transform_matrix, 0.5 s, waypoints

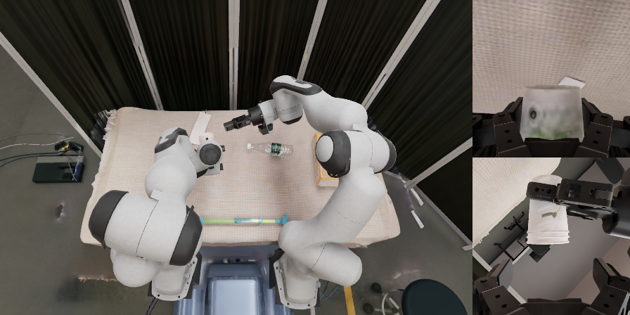R 498 69 266, -35 92 -18, -69 -13 71, 80. L 428 146 187, 53 15 -83, -24 97 2, 52. Camera -163 -2 1200, 48 2 -87, 6 -100 1
right matrix: -0.627 -0.694 -0.353 0.498 -0.374 -0.129 0.918 0.069 -0.683 0.708 -0.178 0.266; gripper: 0.080
left matrix: -0.811 -0.240 0.534 0.428 -0.188 0.971 0.151 0.146 -0.555 0.022 -0.832 0.187; gripper: 0.052

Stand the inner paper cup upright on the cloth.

right matrix: -0.612 -0.704 -0.360 0.506 -0.357 -0.161 0.920 0.078 -0.706 0.692 -0.153 0.264
left matrix: -0.805 -0.231 0.546 0.433 -0.189 0.973 0.134 0.136 -0.562 0.005 -0.827 0.191
